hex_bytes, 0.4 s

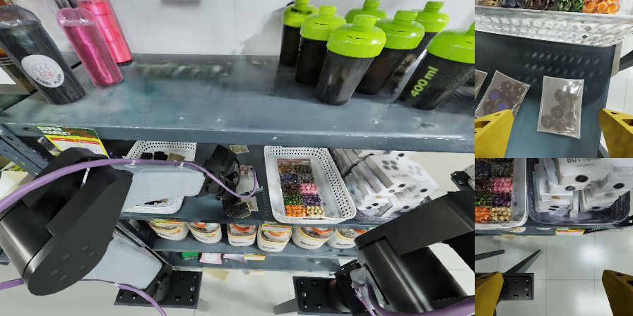R 428 363 150, 2 89 46, 100 -1 -2, 93. L 25 539 309, 56 81 19, 21 8 -97, 81. Camera 584, 0 74 67, 100 0 0

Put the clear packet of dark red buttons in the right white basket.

8008008008008008000007FF7FF7FA80580C8081FD
